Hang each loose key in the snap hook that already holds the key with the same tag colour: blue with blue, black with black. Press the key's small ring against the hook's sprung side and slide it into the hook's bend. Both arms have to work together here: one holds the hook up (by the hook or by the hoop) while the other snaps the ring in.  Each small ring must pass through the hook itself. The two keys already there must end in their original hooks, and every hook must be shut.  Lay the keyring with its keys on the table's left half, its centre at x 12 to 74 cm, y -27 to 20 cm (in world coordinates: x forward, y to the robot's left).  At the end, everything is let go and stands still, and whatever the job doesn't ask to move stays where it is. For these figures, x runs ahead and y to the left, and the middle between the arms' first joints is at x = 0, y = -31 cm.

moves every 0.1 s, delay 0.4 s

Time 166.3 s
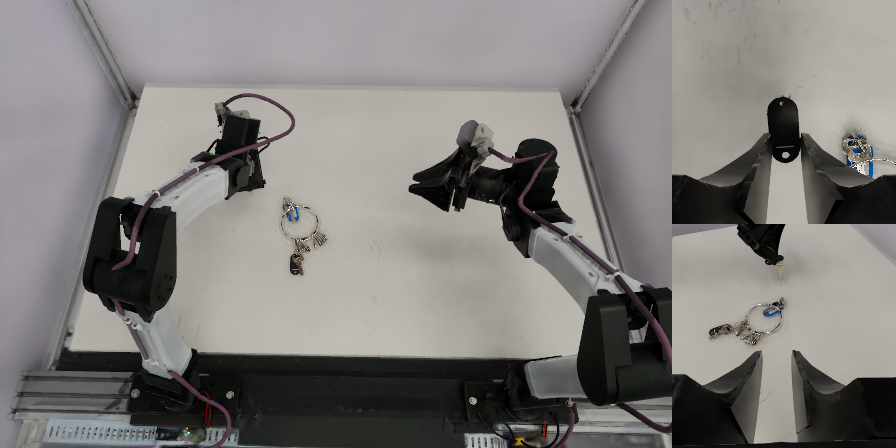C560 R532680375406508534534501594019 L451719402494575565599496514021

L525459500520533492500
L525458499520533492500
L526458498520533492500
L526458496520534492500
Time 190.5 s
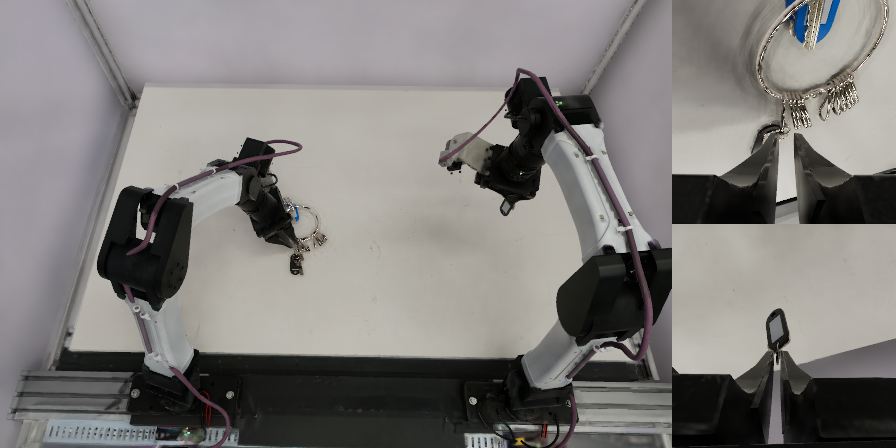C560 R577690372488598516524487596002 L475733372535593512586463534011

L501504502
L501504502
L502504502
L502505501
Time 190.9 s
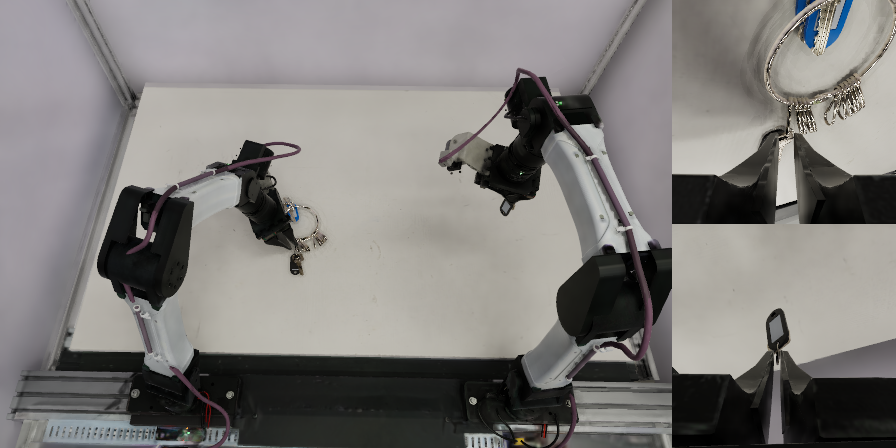C560 R577690372488598516524487596002 L475735372535593512586463535011

L503504501
L503503501
L503502501
L502501501
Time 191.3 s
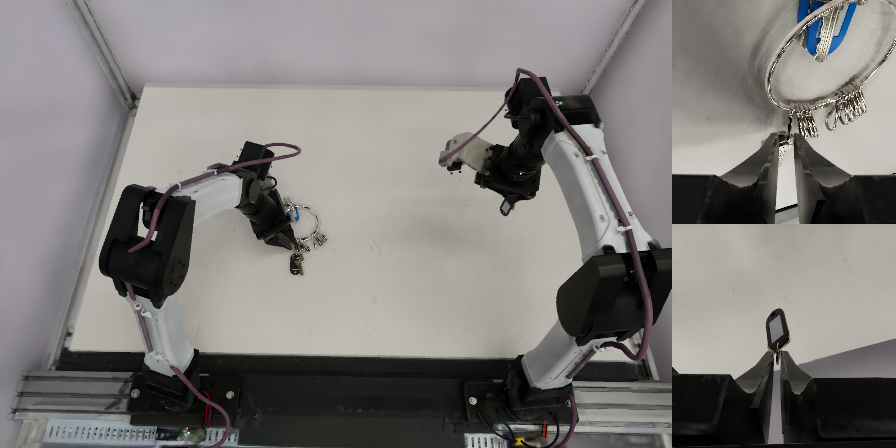C560 R577690372488598516524487596002 L475736372535593513586462535011

L502500501
L502500500
L502500500
L502500500
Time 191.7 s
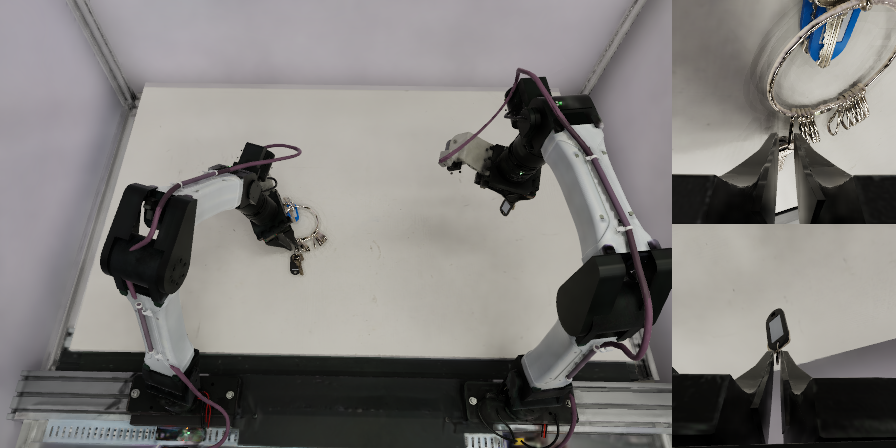C560 R577690372488598516524487596002 L475737372535593513586462535011

hold
hold
hold
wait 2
L501500499500500500489
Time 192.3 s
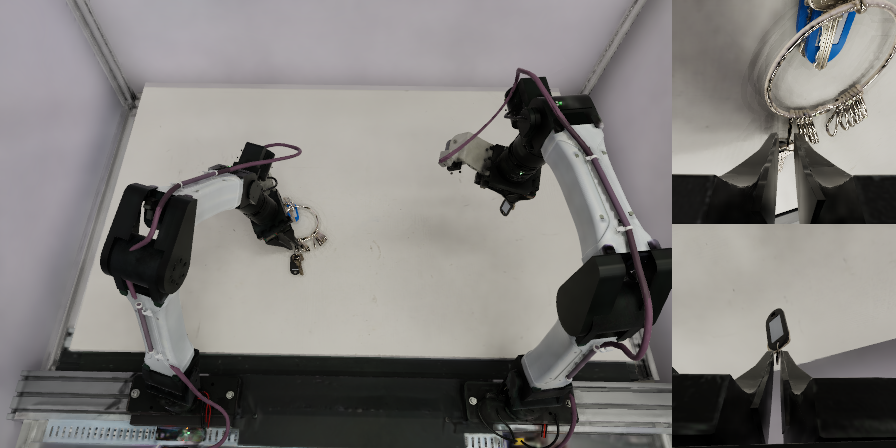C560 R577690372488598516524487596002 L475737373536592513586462534011

L500500499500500500489
L500500500500500500495
hold
hold
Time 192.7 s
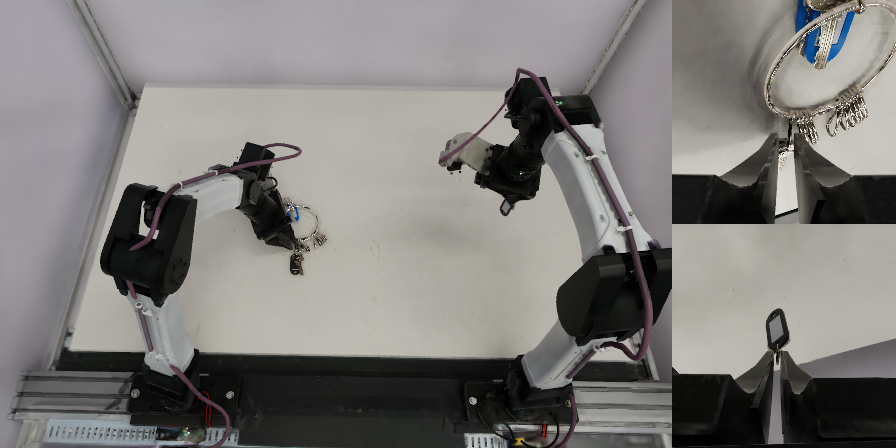C560 R577690372488598516524487596002 L475737373536592513586462533008

hold
hold
hold
hold
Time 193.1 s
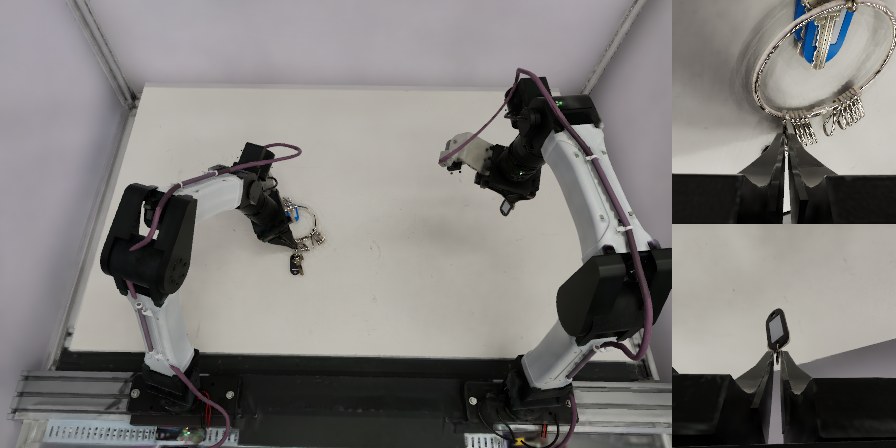C560 R577690372488598516524487596002 L475737373536592514586461533002

hold
L500495499
L500490500
R497498501504501506499 L500485500501501501499
R494497501509503513499 L501479500502502502499
R492494501513503519499 L502472501505505505499
R491485503518504523499 L504465504510507508499
R487477507521504525499 L506458508515510510499
R484477509521503525499 L507454510518512512499
R483480509520503526499 L506454511519512513499
R483482509520503526499 L504456511519512514499
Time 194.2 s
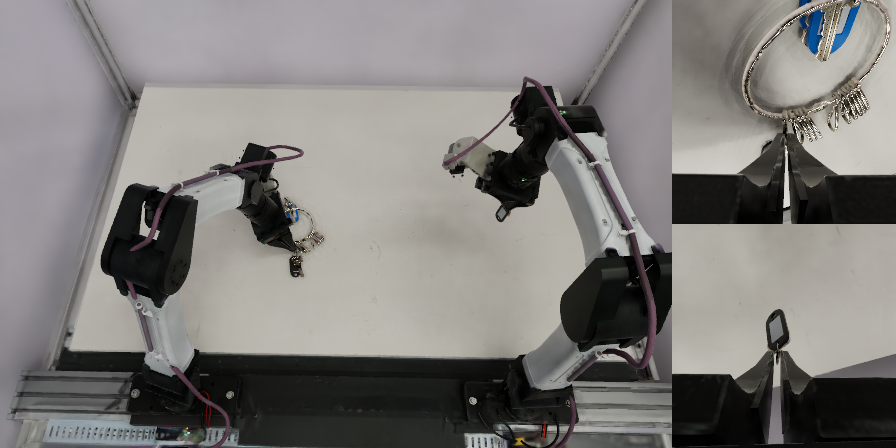C560 R576694371481597516527489596002 L475736371535593511587464532002

R483480509520503527499 L503457511519512514499
R483477510521503527499 L502457511519512514499
R482475511522501526499 L502456511520512512499
R481475511523500524499 L502455511520512509499
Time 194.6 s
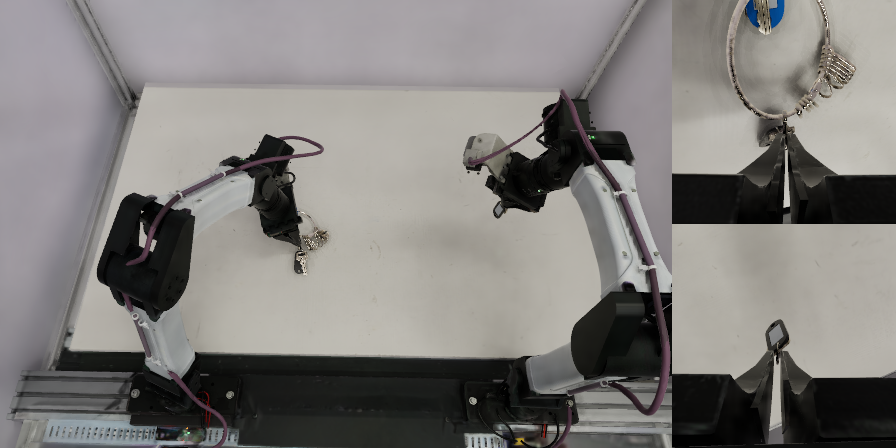C560 R574691370460585534536480591002 L478728371526595519595471515002

R478476511523496520499 L502456511520513503499
R477475511524493517499 L503455513520514497499
R475475511526489514499 L505457513520516490499
R475476509527487511499 L508460512520518485499
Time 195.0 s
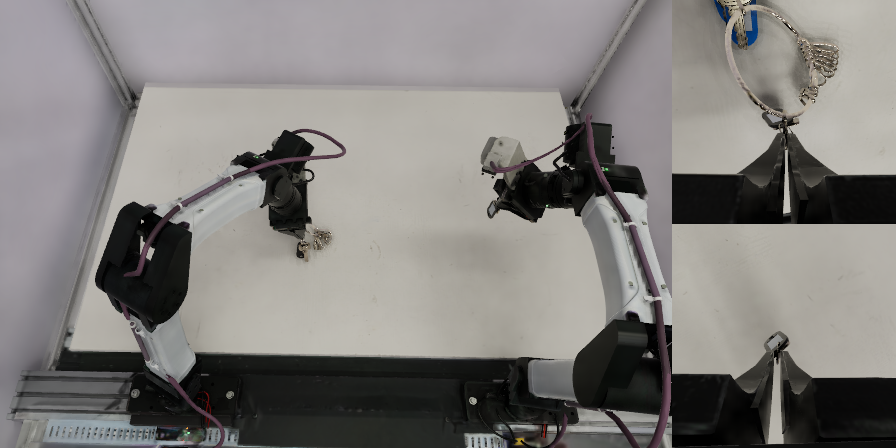C560 R572690370447571546544478587002 L480722371518595527598481500002

R474477508527486509499 L508465511519519482499
R473476507528485508499 L509466513519519480499
R473475507528484507499 L512464514519520478499
R472476506528484507499 L515461513520521477499
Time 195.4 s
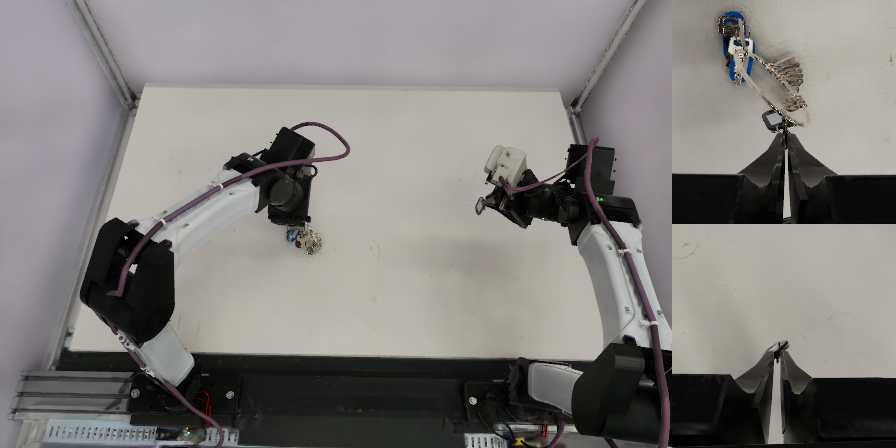C560 R565690371433552554545470584002 L481713371523590538597483481002

R472475505528484507499 L517458513521522477499
R472475504528484506499 L517457512521522476499
R471474503529483505499 L517456511521522476499
R470474502529483504499 L515455510522523476499
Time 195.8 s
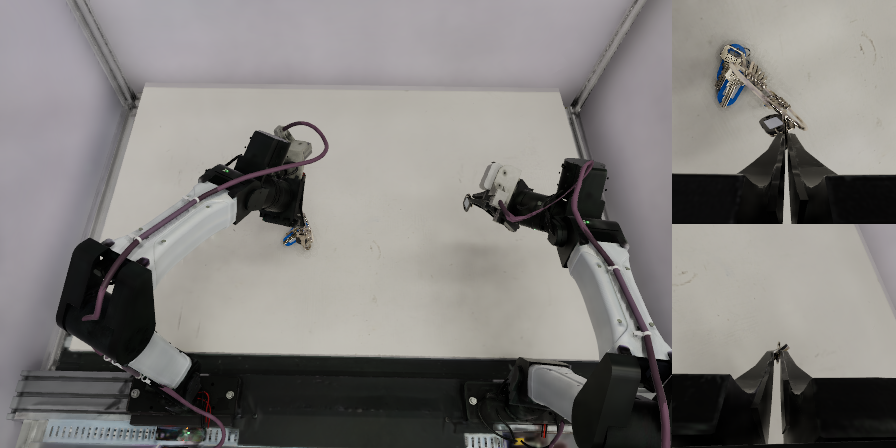C560 R559690372424536554538456582002 L482709372542581540589472463002

R467477502528483501499 L515454508522523476499
R464481501527484498499 L515453507523523476499
R460481501527484494499 L516453505523522476499
R459483501528485492499 L516453504523522476499
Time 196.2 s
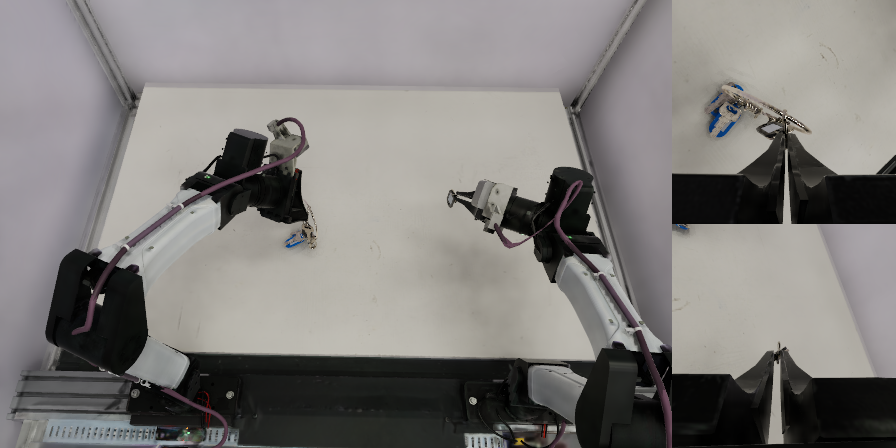C560 R552688372415522549529441576002 L484705373563567539574461446002

R460486501528486490499 L517456503522518475499
R461485505529488490499 L517460503521516475499
R464482509529490490499 L518466503519512476499
R465482511527492491499 L519467504518509476499
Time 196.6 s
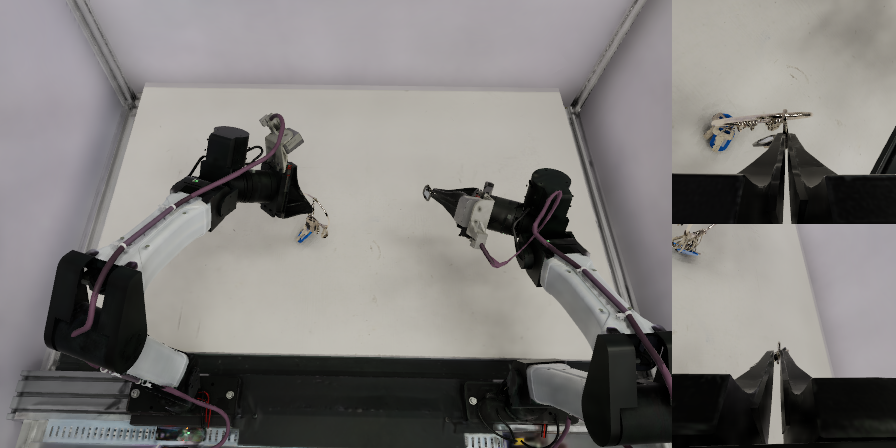C560 R540686371408514537515427567002 L487699374581549533556456429002

R469485513522495493499 L518467505517507476499
R472489513517498495499 L518466504517506476499
R482490512512500497499 L514466503515504480499
R485489514510502499499 L509467501513503486499
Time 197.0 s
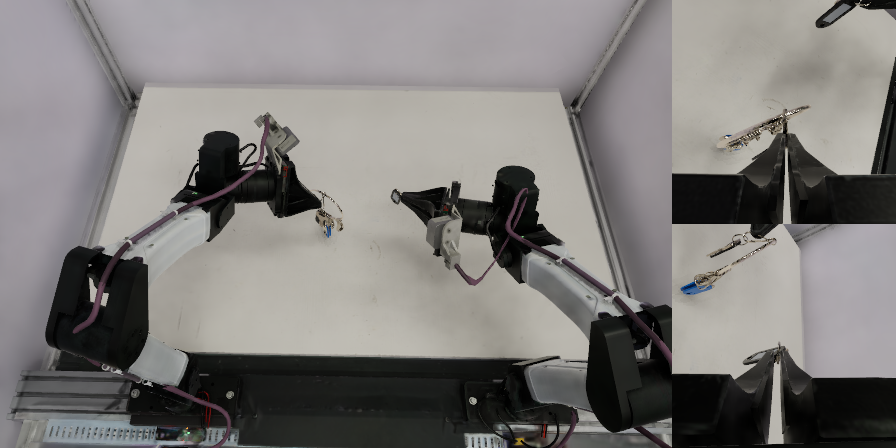C560 R527687370404516523498414551002 L492695374592528527537457418002

R487485515509503500499 L505468500511502490499
R485484515508503501499 L504473499509502493499
R488483512508503501499 L503479499506502495499
R491483512507503502499 L502484499504501497499
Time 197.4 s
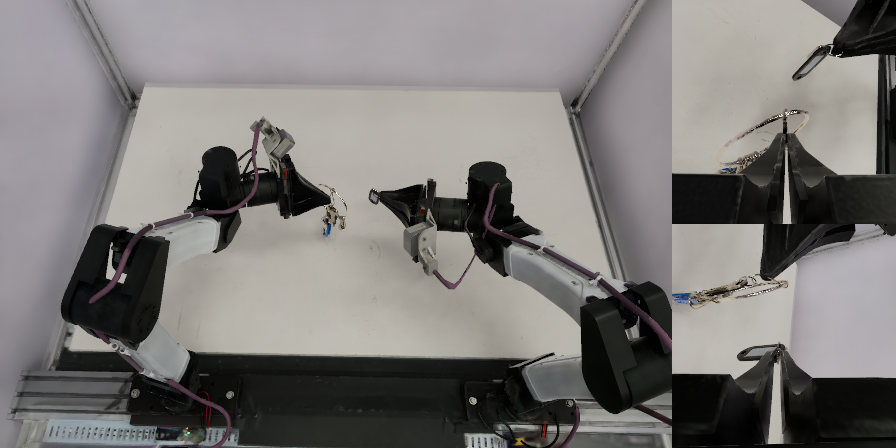C560 R518688370404520519490410542002 L496694376596510526528458414002

R492482513507503502499 L502487499504501497499
R490483513506503502499 L501490500503500498499
R489484512505503502499 L501491501503500499499
R489484512505503502499 L500494501
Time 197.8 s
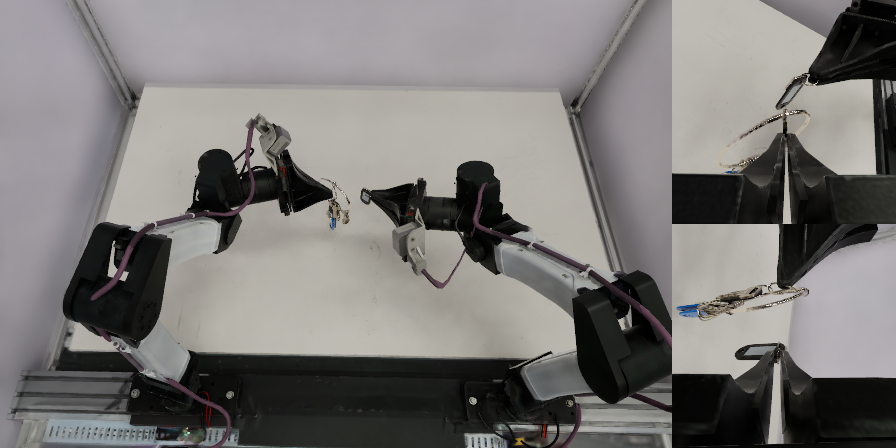C560 R514689371404521519488409540002 L497689376597503525524462411002

R491483511505503502499 L500496501
R494482511505503503499 L500496501
R496482510505503503499 L500496501
R497482510505503503499 L500496501
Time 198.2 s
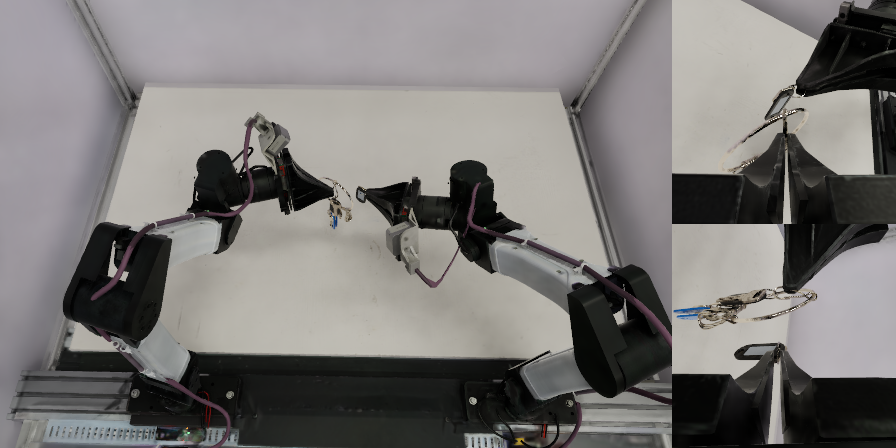C560 R512690372404521520488409539002 L497688376597501524523463410002

R498483509504502503499 L500496501
R498483508504502503499 L500498502
R498485507504502502499 L500499502
R499489505503502502499 L500500502
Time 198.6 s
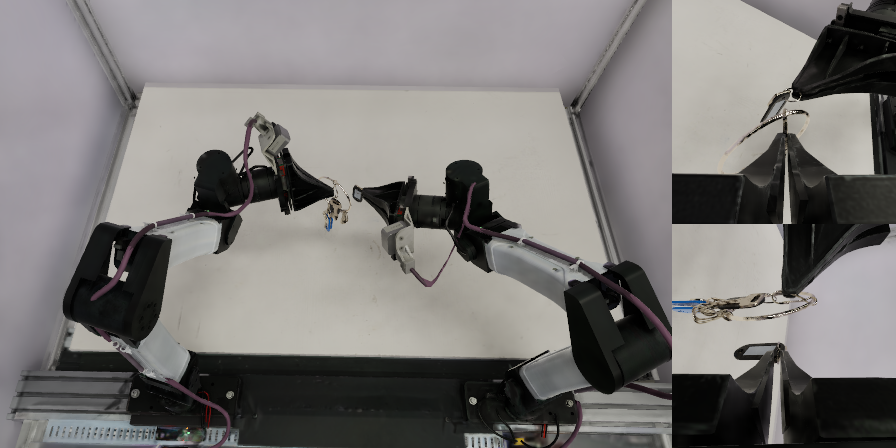C560 R511689373404521520488408538002 L497687376597501524523463410002

R499495502
hold
hold
hold
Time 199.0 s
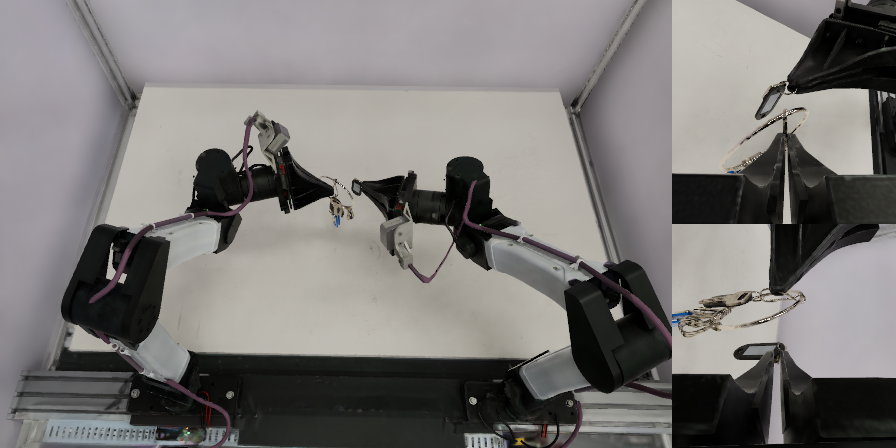C560 R510686375404519522490407535002 L497686376597501524523463410002

hold
hold
hold
hold
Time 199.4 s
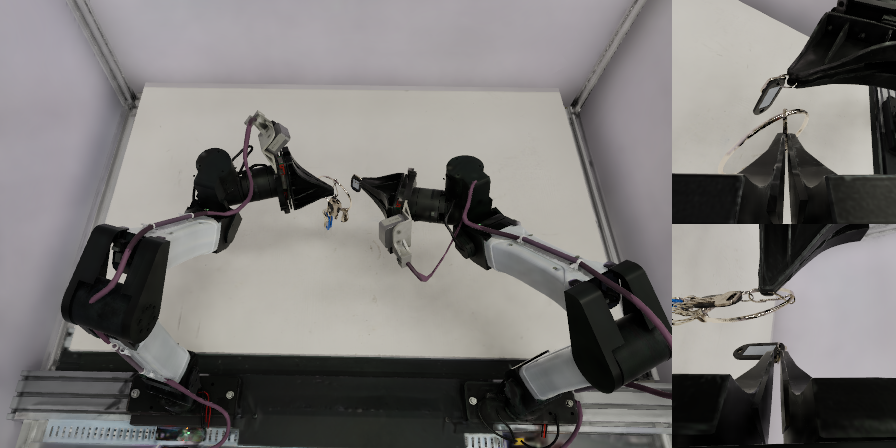C560 R510685375404517523491407535002 L497687376597501524523463410002

hold
hold
hold
hold
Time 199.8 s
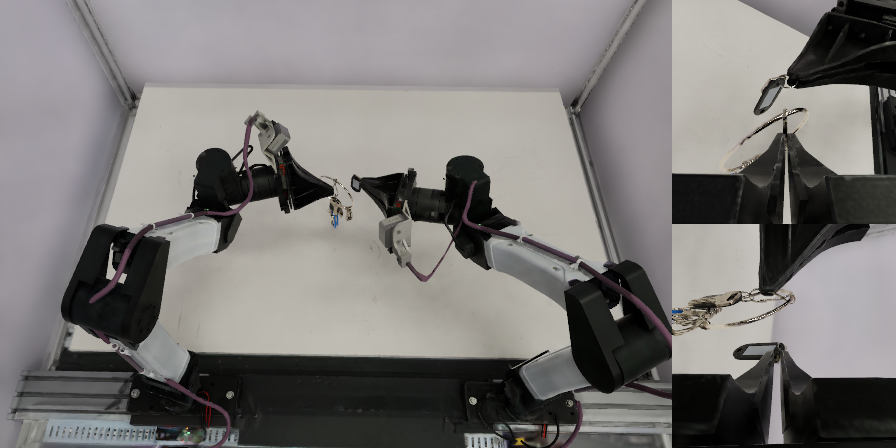C560 R510685375404517523491407535002 L497687376597501524523464410002

hold
hold
hold
hold
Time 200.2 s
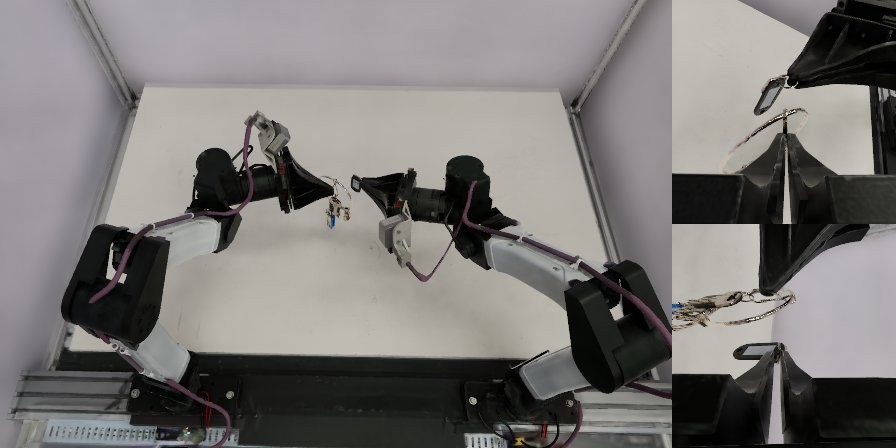C560 R510685375404517523491407535002 L497687376597501524523464410002

hold
hold
hold
hold
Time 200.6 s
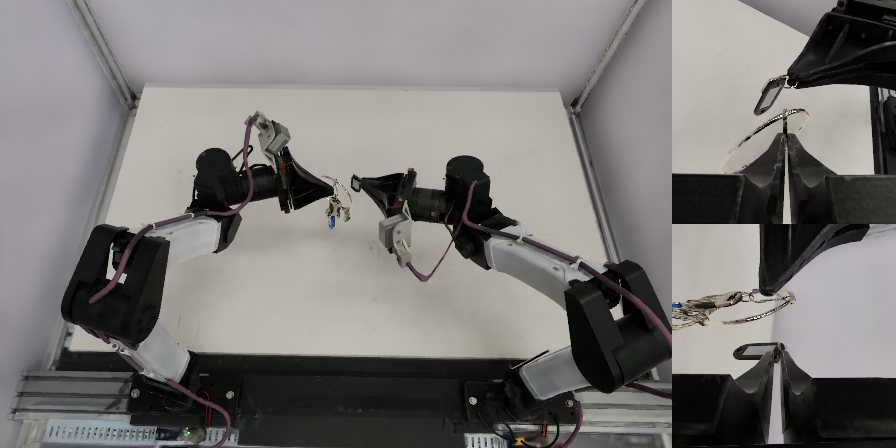C560 R510685375404517523491407535002 L497687376597501524523464410002

hold
hold
hold
hold
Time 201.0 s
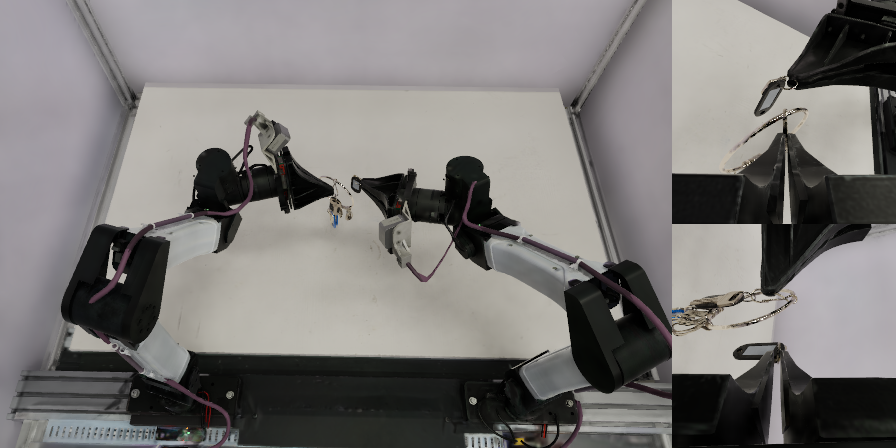C560 R510685375404518523491407535002 L497687376597501524523464410002

hold
hold
hold
hold
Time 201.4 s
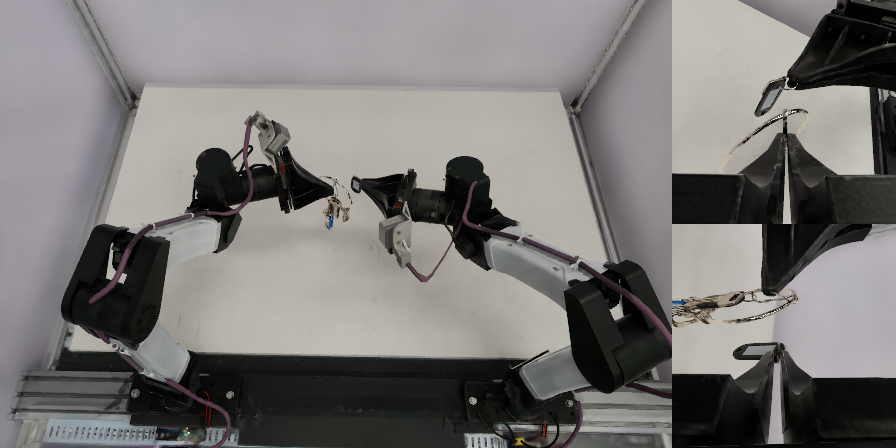C560 R510685375404518523491407535002 L497687376597501524523464410002

hold
hold
hold
hold
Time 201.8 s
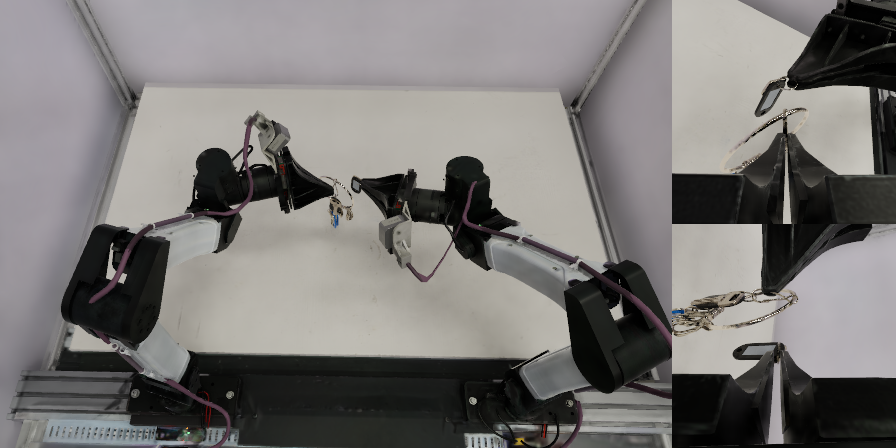C560 R510685375404518523491407535002 L497687376597501524523464410002

hold
hold
hold
hold
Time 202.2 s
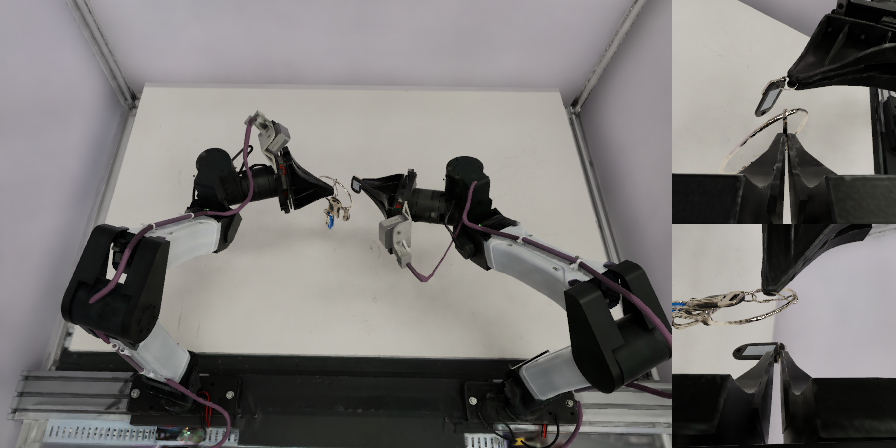C560 R510685375404518523491407535002 L497687376597501524523464410002

hold
hold
hold
hold
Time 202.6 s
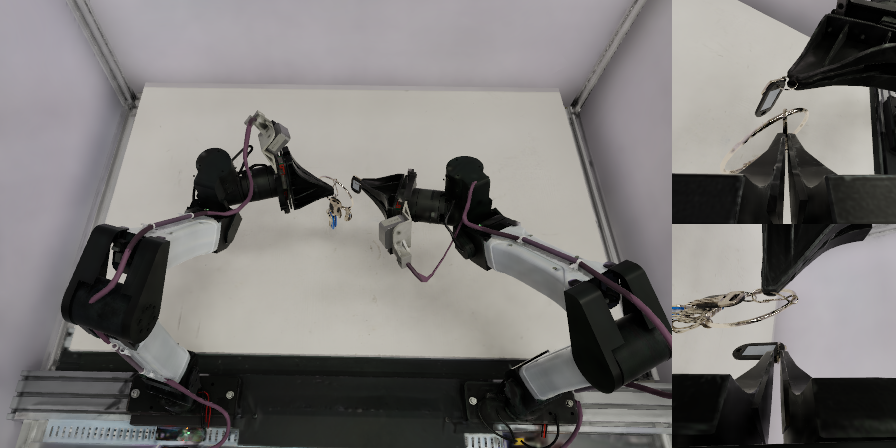C560 R510685375404518523491407535002 L497687376597501524523464410002

hold
hold
hold
hold
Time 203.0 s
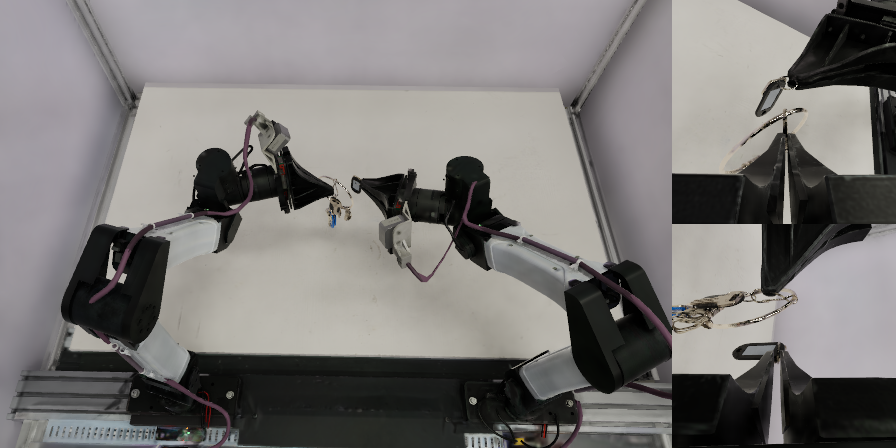C560 R510685375404518523491407535002 L497687376597501524523464410002

hold
hold
hold
hold
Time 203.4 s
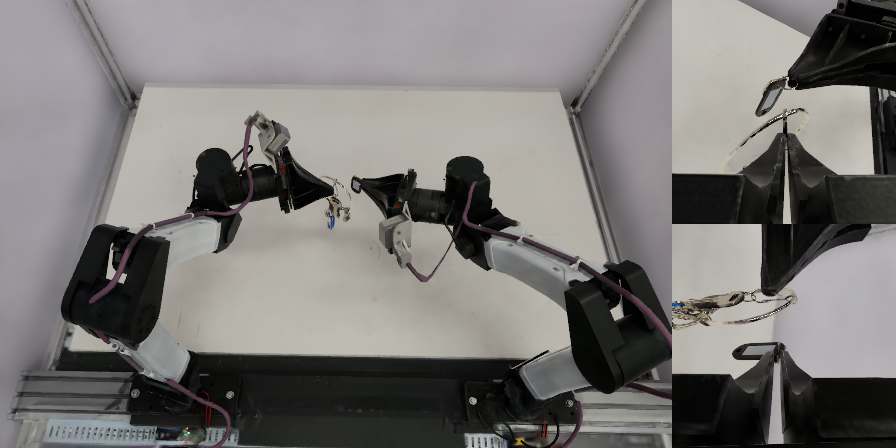C560 R510685375404518523491407535002 L497687376597501524523464410002

hold
hold
hold
hold
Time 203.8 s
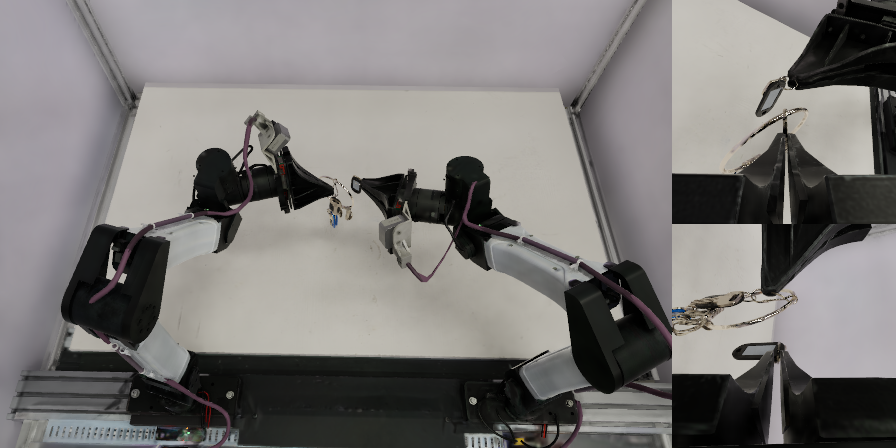C560 R510685375404518523491407535002 L497687376597501524523464410002

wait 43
R495501499
R490502497
R490502497
R490503499
R493504503
R493504504500503500499
R495504505499503500499
R494505506499503500499
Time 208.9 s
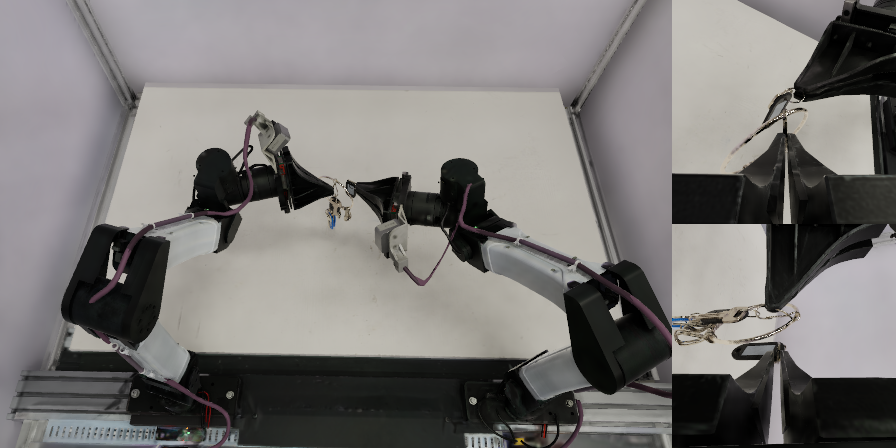C560 R507685373404518520490407534002 L497687376597501524523464410002

R493505506499504500499
R493505506499503500499
R494504507498503500499
R497504508498504500499
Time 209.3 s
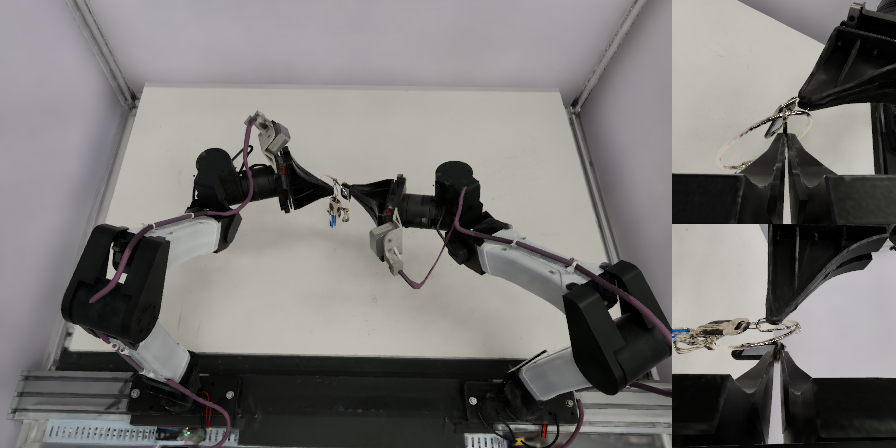C560 R505685371404518520490406533002 L497687376597501524523464410002

R498503509499504500499
R498502508499503501499
R498502508499503501499
R498502508499503501499
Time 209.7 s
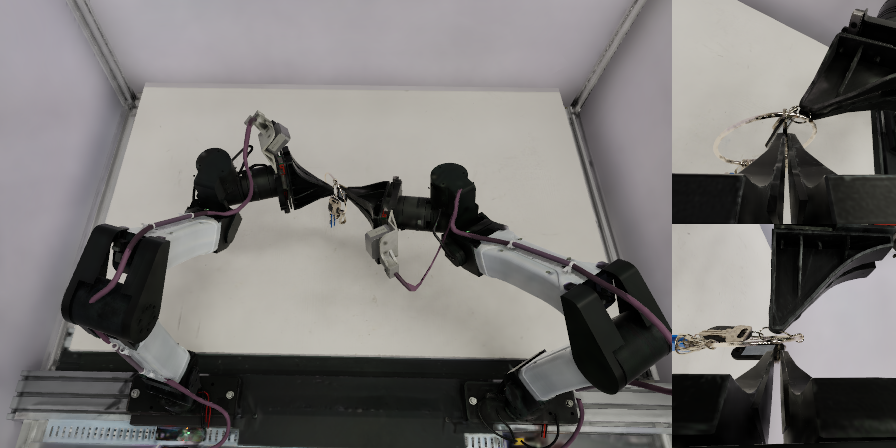C560 R503686371404518520489406533002 L497687376597501524523464410002

R499502507499503500499
R499499505
R499495503
R499495502
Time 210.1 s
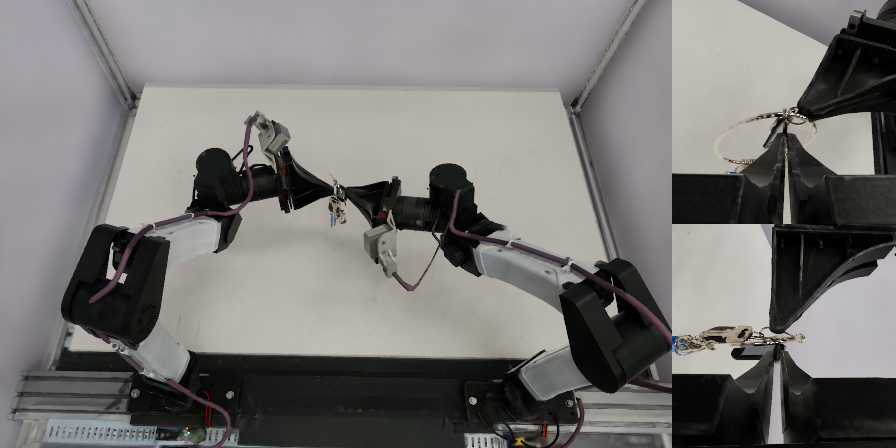C560 R503686371404518521490407534002 L497687376597501524523464410002

R499495502
R499496501
R499498500
hold
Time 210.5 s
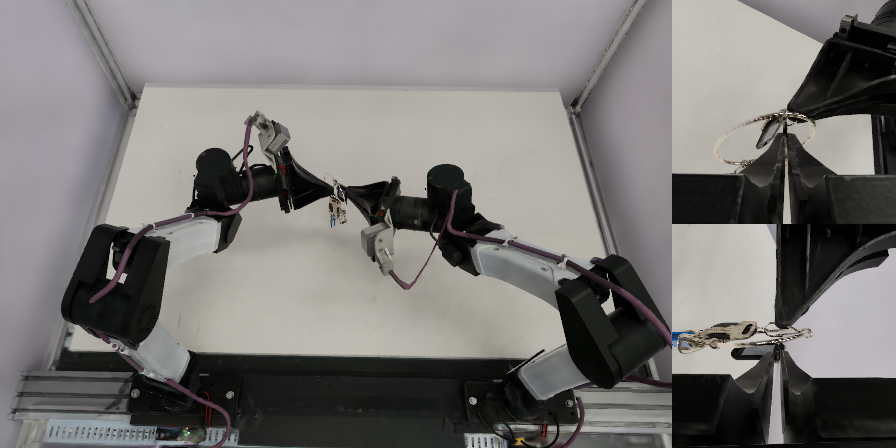C560 R503688372405519523490407536002 L497687376597501524523464410002

hold
hold
R499500500
R497500499501501500499
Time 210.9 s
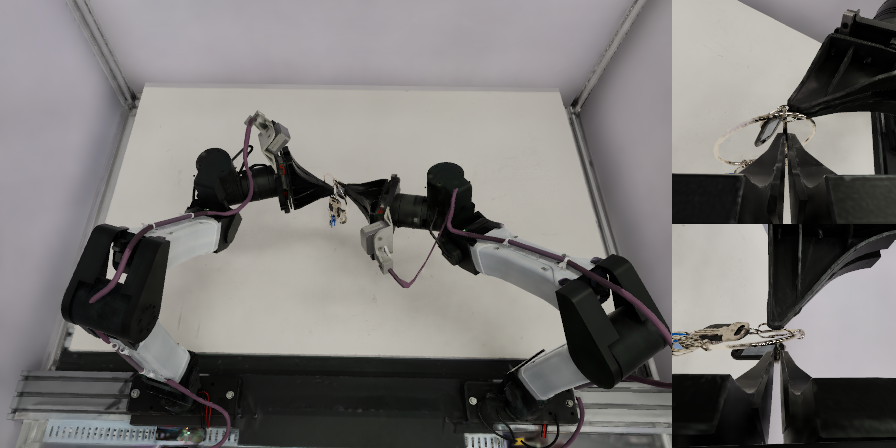C560 R503687373404518523491407535002 L497687376597501524523464410002

R496500499
R495501499501502500499
R495501499
R495501499501502499499
R494501497
R493501496
R494501495
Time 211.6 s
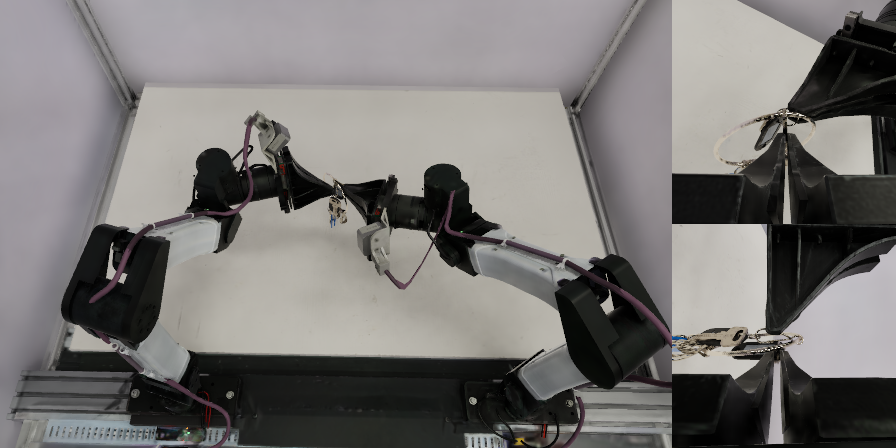C560 R502686373405518525491406534002 L497687376597501524523464410002

R494501495
R494500494
R495500494
R495501494
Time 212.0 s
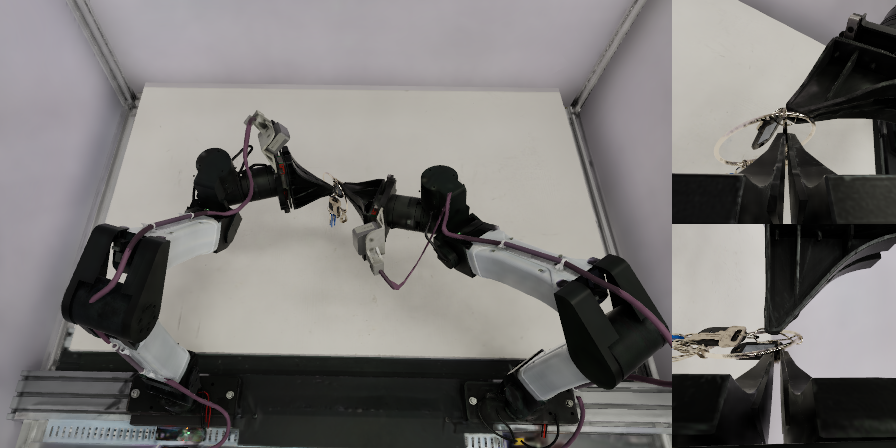C560 R501686374406519528491406533002 L497687376597501525524464410002

R495501494
R495501494
R496500495
R496500496
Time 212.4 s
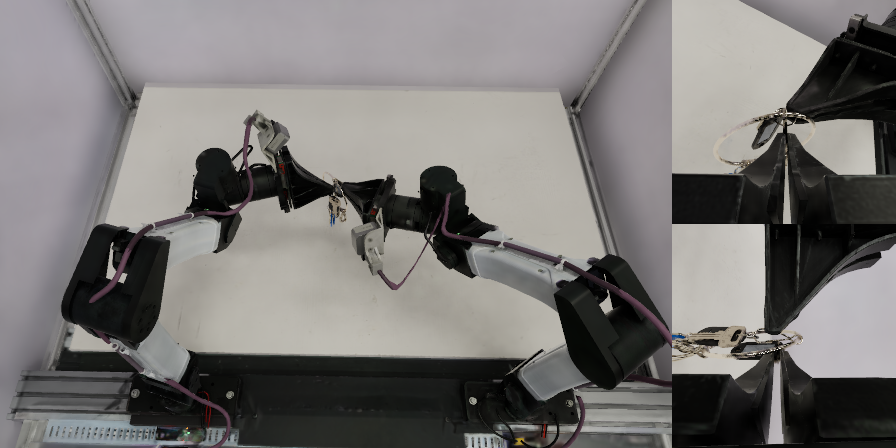C560 R501686374406519529491406533002 L497687376597501525524464410002

R497500496
R497500496
R497500496
R498500496
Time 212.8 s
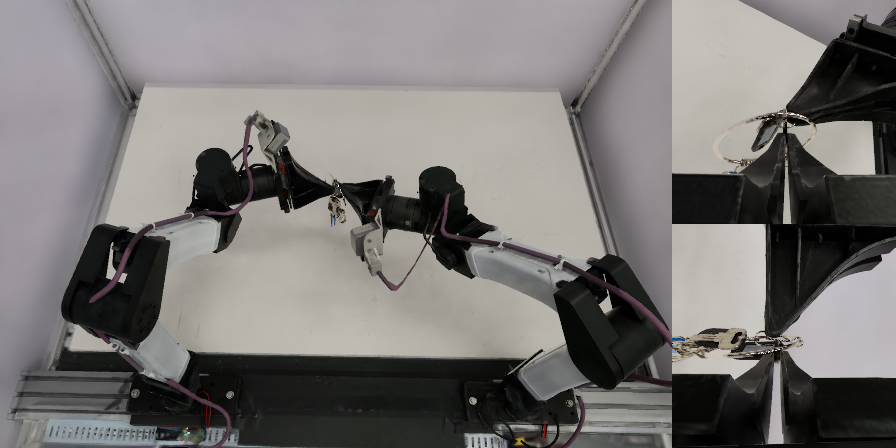C560 R501686373406519528491406533002 L497687376597501525523464410002

R498501496
R498502496499499499499
R498504495
R498505495498498499499
R498505495
R498507494497498498499
R499507494497498498499
R499508494497498498499
R500507495497498499499
R502504497
R505501500499499500499
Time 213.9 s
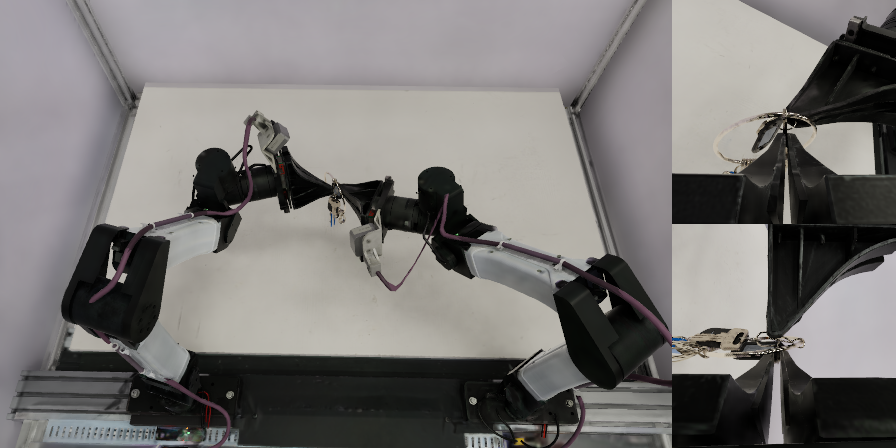C560 R500687373406520528490406534002 L497687376597501525523464410002

R506501500498498500499
R507502500
R508502500497498500499
R508502501
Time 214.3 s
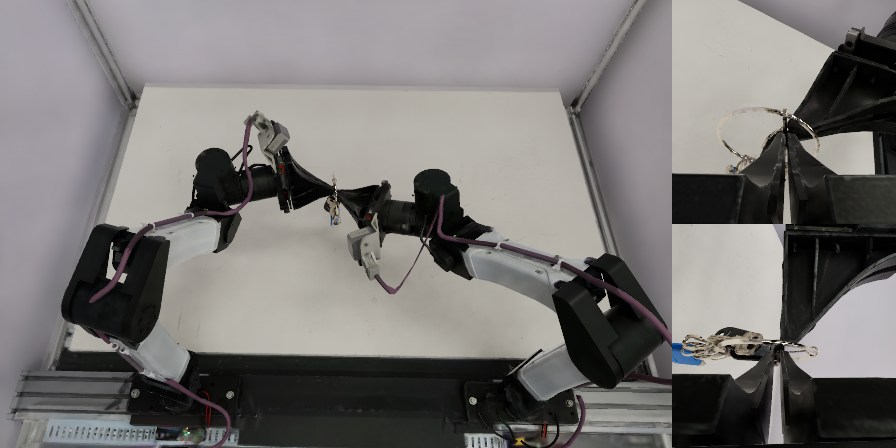C560 R499689371406522526488408536002 L497687376597501524523464410002

R507502501
R507502501
R507502502
R507502502
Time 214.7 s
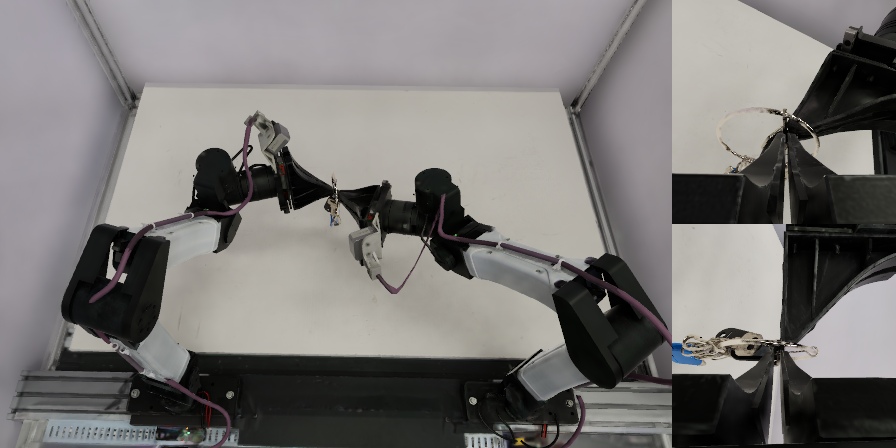C560 R499689371406522525488408537002 L497687376597501524522464410002

R506502501
R505502501
R504502500 L499500502
R503502501 L499500502
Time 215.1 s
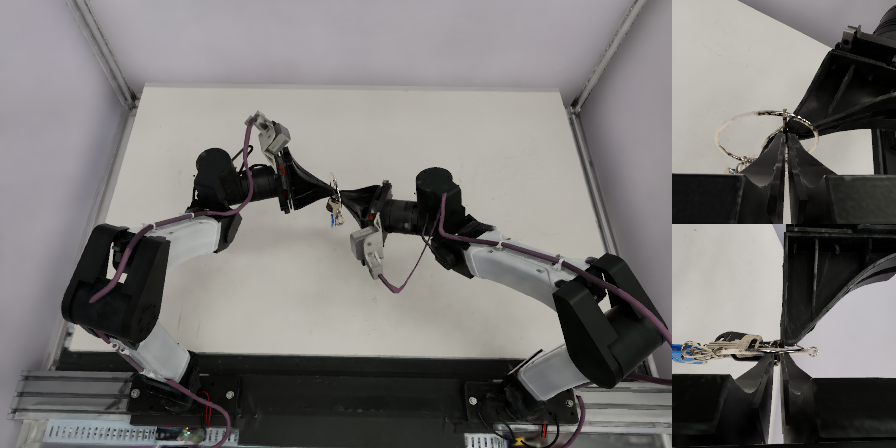C560 R500689371405522523488408537002 L497687376597501523522464409002

R503501501 L499500501
R502501501
R502500501
hold
